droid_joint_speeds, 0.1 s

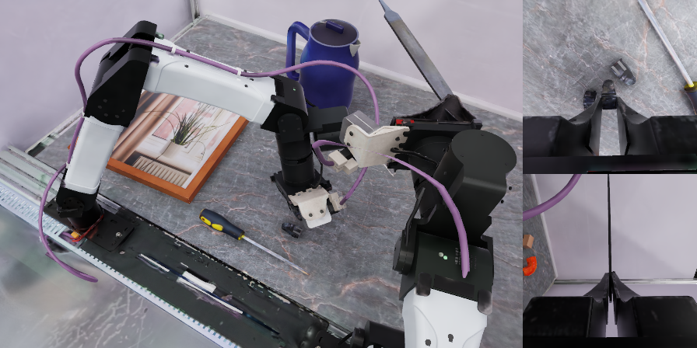R joints 11 33 40 -7 -14 -90, 275 -240 350, 90 43 0, 0 -1 100, 4. L joints -57 121 95 -56 18 72, 216 -69 51, -19 -30 -93, -77 64 -6, 19. Camera -205 -227 716, 54 31 -78, 50 -87 0

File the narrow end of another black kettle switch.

[0.00, 0.00, 0.00, 0.00, 0.00, 0.00, 1.00, 0.08, -0.44, -0.43, 0.51, -0.07, -0.31, 1.00]
